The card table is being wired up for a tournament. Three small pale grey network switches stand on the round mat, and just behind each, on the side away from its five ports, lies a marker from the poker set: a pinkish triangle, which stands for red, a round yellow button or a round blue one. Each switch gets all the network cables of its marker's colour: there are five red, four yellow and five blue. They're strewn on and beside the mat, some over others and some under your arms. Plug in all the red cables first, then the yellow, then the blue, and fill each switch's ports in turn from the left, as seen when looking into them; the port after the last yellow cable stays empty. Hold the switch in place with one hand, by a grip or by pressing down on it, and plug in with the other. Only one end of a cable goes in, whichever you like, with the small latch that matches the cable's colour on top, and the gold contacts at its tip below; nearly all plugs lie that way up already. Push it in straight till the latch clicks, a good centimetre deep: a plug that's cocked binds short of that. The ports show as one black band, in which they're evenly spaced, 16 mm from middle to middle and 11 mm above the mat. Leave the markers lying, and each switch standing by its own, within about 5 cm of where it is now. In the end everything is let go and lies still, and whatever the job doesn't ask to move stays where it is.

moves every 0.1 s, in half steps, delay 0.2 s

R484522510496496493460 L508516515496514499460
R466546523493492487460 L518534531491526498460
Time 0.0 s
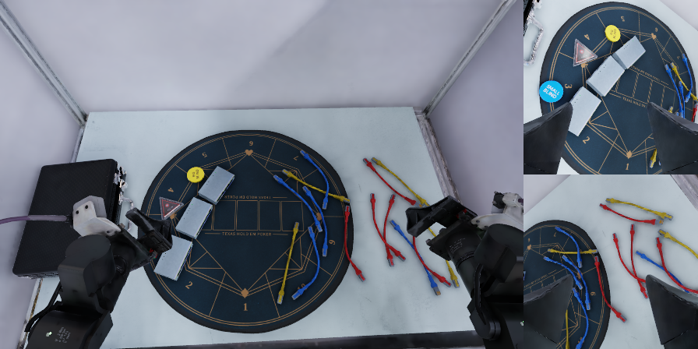C561 R590656308512546588587538468086 L445661303500550586586456526086

R468544522495492487460 L518532531493526498460
R469544532496494483471 L524534539493534498460
R473538540501496479476 L529526542499540496460
R480516538508498482488 L524508539505534497471
R473524540506494480500 L525510545505538497494
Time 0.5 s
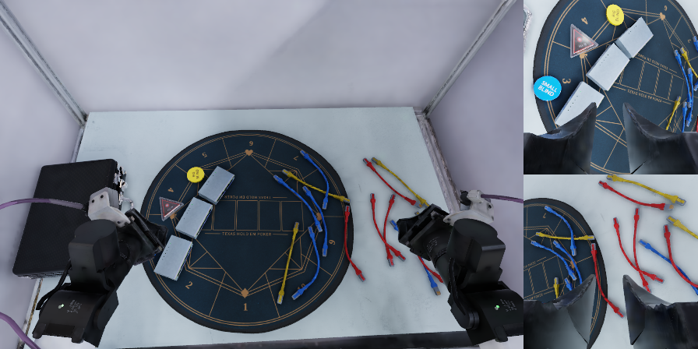C561 R583667310509554584591530471020 L447671306511560579588457521005

R473528543506496480500 L530514548503544497500
R481520540506498482500 L524502541508536498500
R471532540504494481500 L524504550507538496500
R471532542505494478500 L528492557511542495500
R474520539508496482500 L522482556515536494500
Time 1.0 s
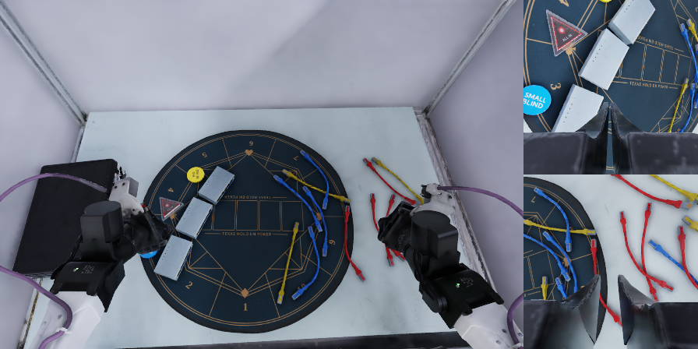C561 R576676314509557582595520476020 L451681310527567569589455509000

R469530540506494480500 L522488558513538495500
R469532542506494480500 L524490558513542495500
R474520539506496484500 L519482555513536495500
R472526538504494483500 L517488554511538495500
R476516539506494482500 L517488543511538495500
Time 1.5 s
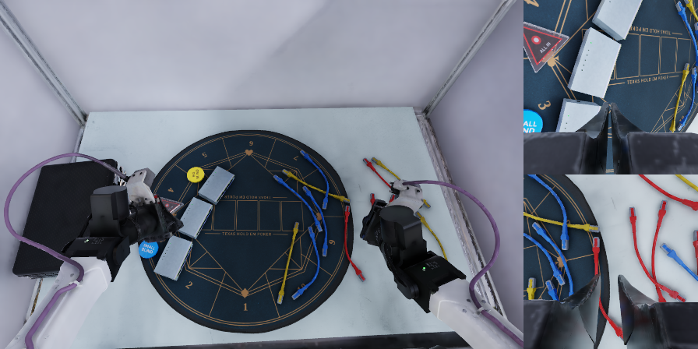C561 R569687319509560579598508483020 L455688317542569559587452494000

R475512541508494484500 L514486542509536496500
R480510538509496487500 L514498532507528496500
R486496536515498492500 L511504520507520496500
R490488535517502496500 L508504517507514496500
R491490531516502498500 L507502521509512496500
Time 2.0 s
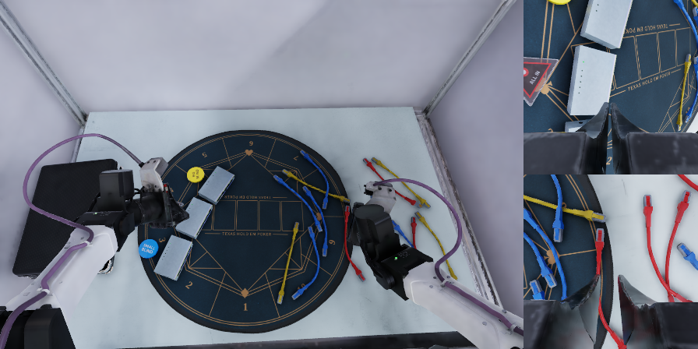C561 R566696320510563577599499487020 L457691322551569551585450482000

R493498524512502497500 L506500523511510495500
R494502520510502498500 L506498523511508495500
R497504515508502498500 L506496523511508495500
R497506513508502498500 L505498521511508495500
R498506511507502496500 L506500517509508496500
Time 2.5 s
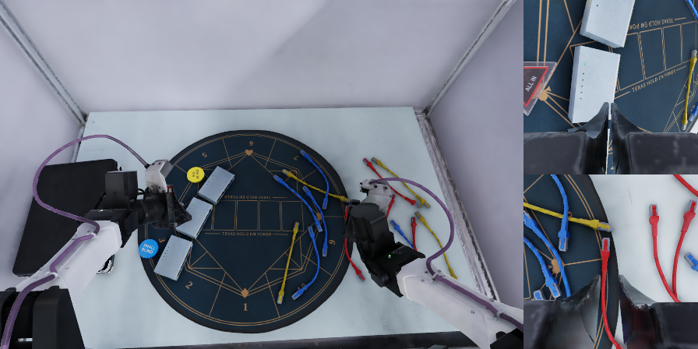C561 R564697324510560579599500487020 L457695323553569549584450479000

R498502511507502496500 L506494515509508496500
R498496511507502496500 L505490513510506498500
R500492510508502498500 L505488511509506496500
R500490510508502498500 L504488509507506496500
R500492508505502497500 L504488507507506496500
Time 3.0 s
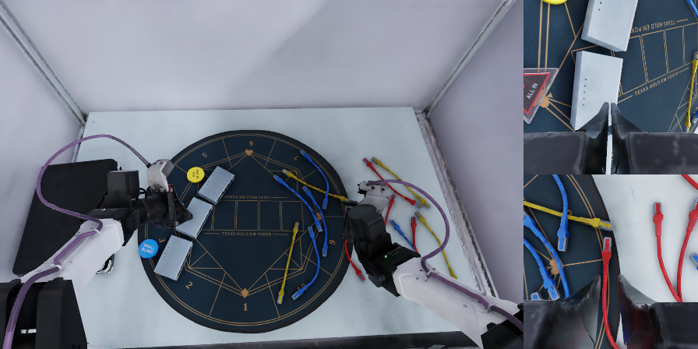C561 R564699324510560579599500487020 L458696324554568549584450478000

R502492508505502497500 L504490507505506497500
R502494508505502497500 L504490507505506497500
R501494506 L502492508506504499500
R501496504 L500492508
L498492509
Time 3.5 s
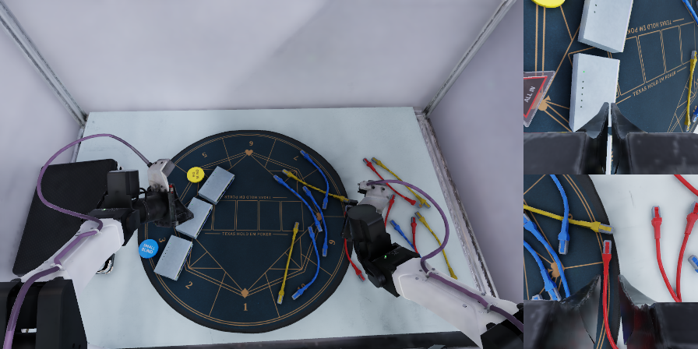C561 R564698325511558581599500487020 L458696324556567549582449475000

L498492507
L497494505
L497494505
L499494504
L499494504
L499496502
hold
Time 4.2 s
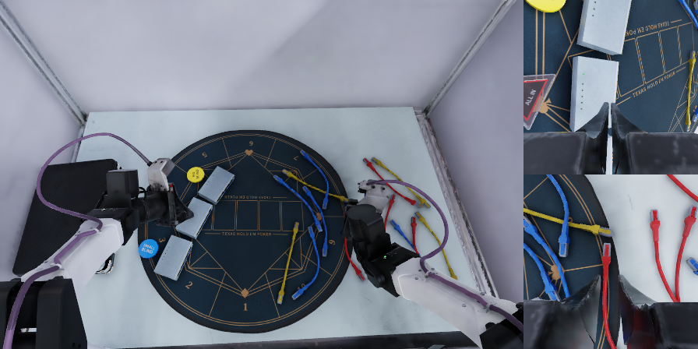C561 R564697325512557581599499486020 L458696325556566550582449474000

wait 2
R497512503498500500508
R493520506498500500508
R492528508500500500506
R488526511
R491514513
